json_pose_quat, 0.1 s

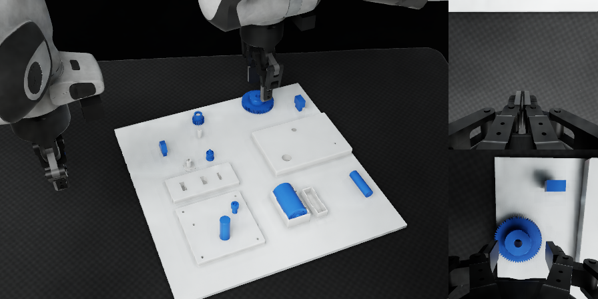R 670 -114 60, 0 -3 -100, -95 -31 1, 50. L 409 208 109, 0 0 -100, -95 -31 0, 1. Camera -119 -2 700, 70 -4 -72, -5 -100 0
{"right": {"position": [0.670, -0.114, 0.060], "rotation": [0.011, 0.809, -0.587, 0.007], "gripper": 0.050}, "left": {"position": [0.409, 0.208, 0.109], "rotation": [0.000, 0.810, -0.586, 0.000], "gripper": 0.001}}

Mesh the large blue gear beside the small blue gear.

{"right": {"position": [0.674, -0.113, 0.054], "rotation": [0.001, 0.811, -0.584, 0.000]}, "left": {"gripper": 0.000}}
